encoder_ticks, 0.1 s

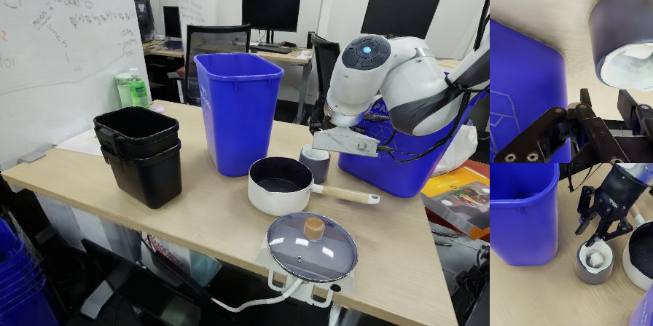R joints 21 24 -24 -126 -64 158 112, 612 -75 119, 35 -49 -79, 81 59 -1, 34. Camera 265 527 459, 65 -54 -54, -62 -78 3
2292,2318,1771,613,1317,3846,3325,34

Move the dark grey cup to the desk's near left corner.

2296,2326,1764,617,1304,3855,3341,34
